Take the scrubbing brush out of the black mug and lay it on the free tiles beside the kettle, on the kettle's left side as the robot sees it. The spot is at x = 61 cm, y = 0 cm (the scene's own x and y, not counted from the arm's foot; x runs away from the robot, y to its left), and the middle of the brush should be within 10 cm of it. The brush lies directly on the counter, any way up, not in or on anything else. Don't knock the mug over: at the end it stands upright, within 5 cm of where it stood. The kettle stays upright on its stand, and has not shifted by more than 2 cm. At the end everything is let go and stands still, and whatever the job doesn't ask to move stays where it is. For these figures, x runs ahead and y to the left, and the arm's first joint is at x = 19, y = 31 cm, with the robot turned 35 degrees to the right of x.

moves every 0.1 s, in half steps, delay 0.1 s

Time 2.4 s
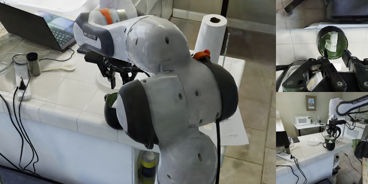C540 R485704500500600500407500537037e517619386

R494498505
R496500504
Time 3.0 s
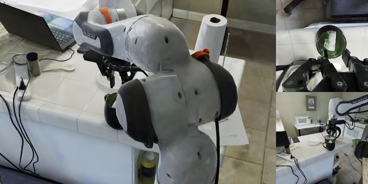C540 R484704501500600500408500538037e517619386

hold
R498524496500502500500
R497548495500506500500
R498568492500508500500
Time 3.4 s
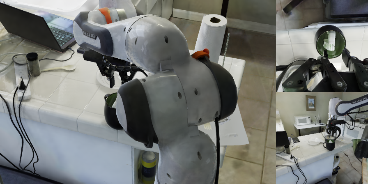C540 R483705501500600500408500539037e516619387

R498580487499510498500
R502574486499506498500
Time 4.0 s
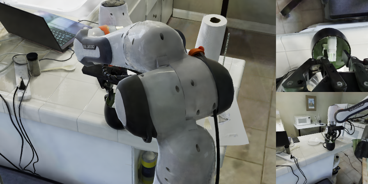C540 R482719501499600499410500543037e516619390

R506524490
R506518490
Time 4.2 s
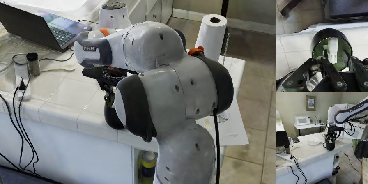C540 R482720501499600499410500543037e516619391

R506512490
R506510490501500497493
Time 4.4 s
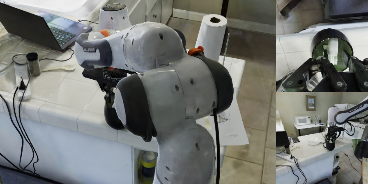C540 R482721501499600499410500543037e516619391

R504508491501500497493
R504506491501500497494
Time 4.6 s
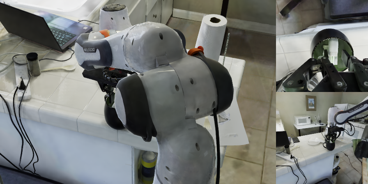C540 R482721501499600499410500543030e516619391

R504506491
R504506491
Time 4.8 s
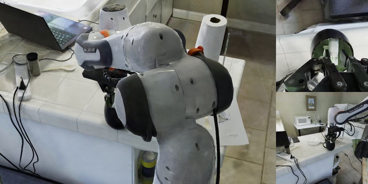C540 R482721501499600499410500543030e516619391

R505504493
R506500495
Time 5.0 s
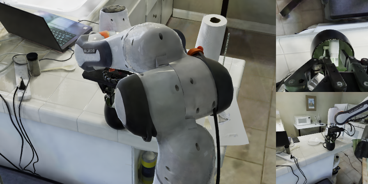C540 R482722500499600499410500543030e516619391

R504496496
R505494497
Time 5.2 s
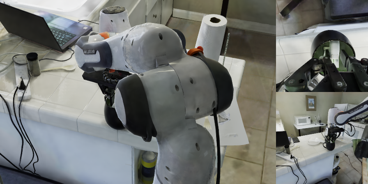C540 R483722500500600499410500543030e516619391

R504494498
R502496499502500499470
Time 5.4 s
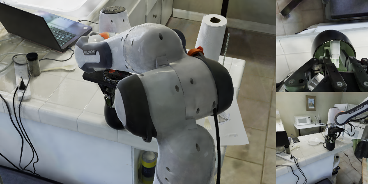C540 R483722500500600500410500543030e516619390

R501498497502500499470
R499500498500500500474
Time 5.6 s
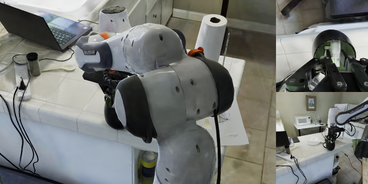C540 R483721500500600500410500543019e516619390

R499502498500500500482
R498500501500500500481
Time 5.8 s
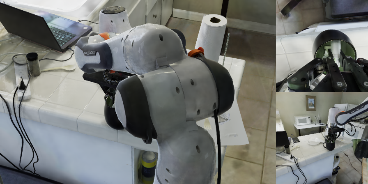C540 R483721500500600500410500543019e516619390

R498500501500500500482
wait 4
R501492502
R503482505
R506470508
R508458512
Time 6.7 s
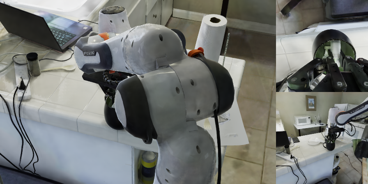C540 R483721500501600501410500543019e516619389

R507442510
R507430505
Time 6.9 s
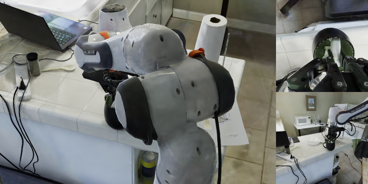C540 R483718501500600502410499543019e516619388

R506418499
R504408496494498501490
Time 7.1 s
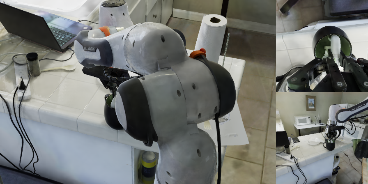C540 R483713501500600503410499544019e516619387

R502400490494498501490
R498396487494498501490
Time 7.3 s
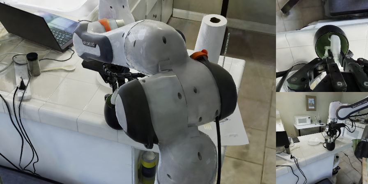C540 R484707501501600503410500544019e517619385

R496394488494498501490
R496394491494498501490
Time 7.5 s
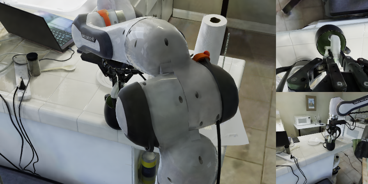C540 R484700500501600503410500544019e517619383

R497424495493498504490
R498454496493498504490
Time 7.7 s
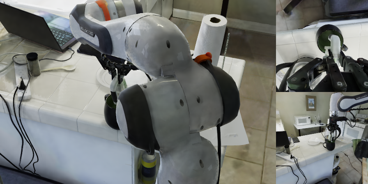C540 R483692499501600503410500544019e517618382

R499480498492498502490
R499494498492498502490
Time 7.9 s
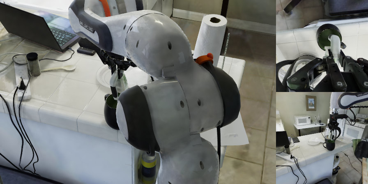C540 R484691500501600504410500544019e517618382

R497496499492498502490
R497496499492498502490
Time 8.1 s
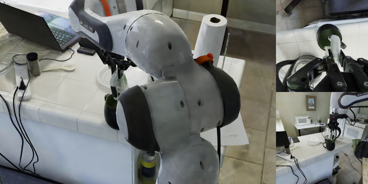C540 R484691499502600503410500544019e517618382

R496494502493498504490
R496496504495498503490
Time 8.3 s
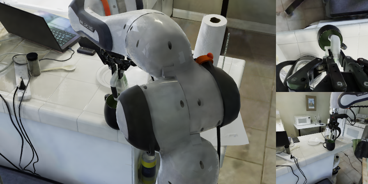C540 R484690499502600502410501544019e517618382

R496498504
R497500504
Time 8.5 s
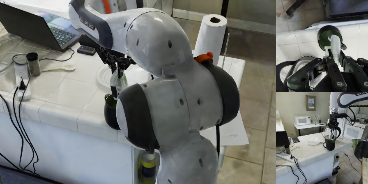C540 R483690499501600500410501544019e517619384

hold
hold
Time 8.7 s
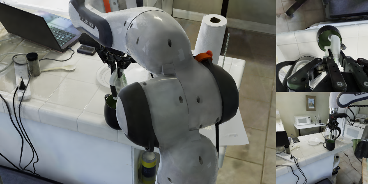C540 R483690500501600500410501543019e517619384

hold
hold
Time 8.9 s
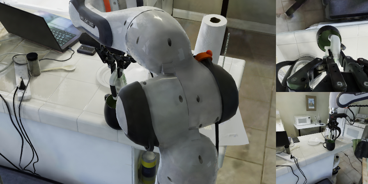C540 R483690500500600500410501543019e517619384

hold
hold
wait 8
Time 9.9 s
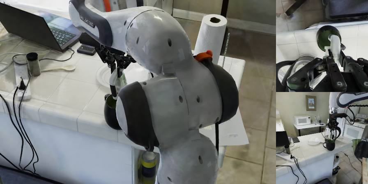C540 R483690500500600500410500543019e517619384

hold
R501502497
R501504497
R523498488504488491490
R546494479507476483490
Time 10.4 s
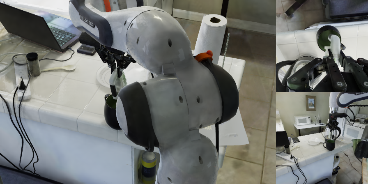C540 R483690499501600500409501542019e517619384

R565494474512466474490
R577496470515460468490
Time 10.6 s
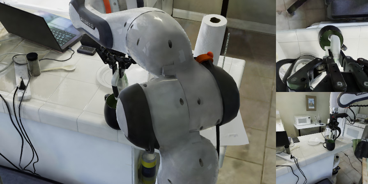C540 R488689497507600502406506533019e517618380

R573506472517458467490
R567516477519456466490
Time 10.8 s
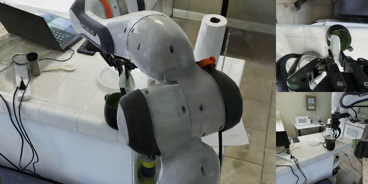C540 R492689495512599504404511526019e518618377

R556528483520454465490
R549536486520454465490
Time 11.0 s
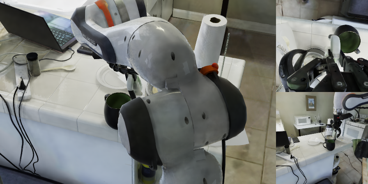C540 R498691493521597510403519514019e518619371

R539542489523452466490
R534544492523452466490
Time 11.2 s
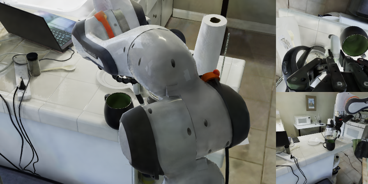C540 R501693492526596514403525507018e519619367

R529546492521450467490
R526546494520450465490
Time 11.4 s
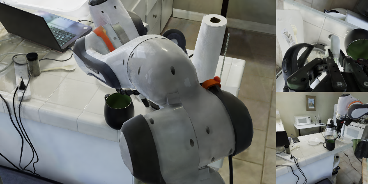C540 R504697491531593521405532498018e519620363

R521546496521450467490
R516548501521450467490
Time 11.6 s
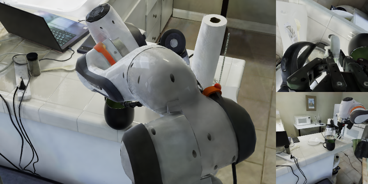C540 R506701490536589527409540489018e519621360

R510548502521450467490
R508548503520450468490
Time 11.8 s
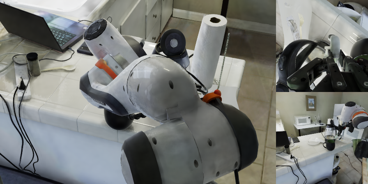C540 R508705490540585535414548481018e520621357

R505546506520448468490
R504544509520450468490
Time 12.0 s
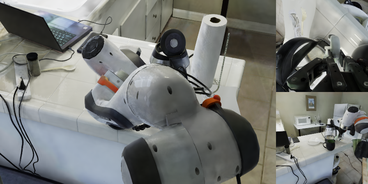C540 R509710490542580542421555473018e519622355

R503540510520450468490
R499540512518450469490
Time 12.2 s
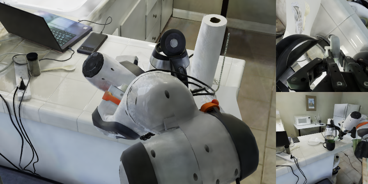C540 R510713490543575550430563466018e518622353

R495538512519452470490
R491538513519454470490
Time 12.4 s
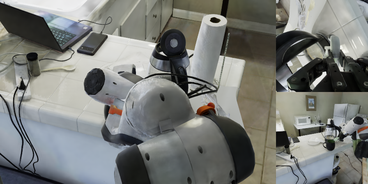C540 R511717491543570557440570460018e516623353

R488536513520454472490
R484536513518454473490
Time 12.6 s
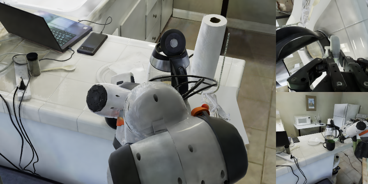C540 R512719492543563565452577458018e513623353

R482534513514454475490
R480536514512454476490
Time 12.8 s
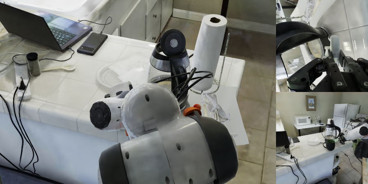C540 R513722493540556572463582457018e510623354

R477534516512456479490
R474536515509458482490
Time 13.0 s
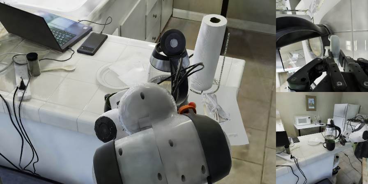C540 R514723493537550578475586456018e509623356

R473536513504470491490
R478532513503482496490
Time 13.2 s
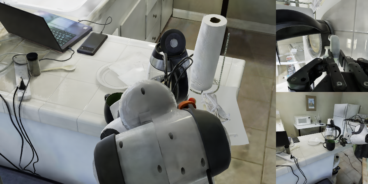C540 R513727494532548582484588455018e509622359

R479526513503490501490
R479520513504494503490
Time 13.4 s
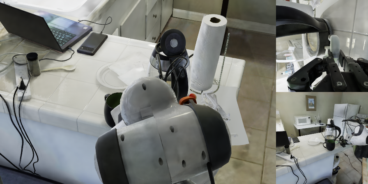C540 R513728494531547582485588455018e509621360

R477514512502494504490
R474508511502494504490
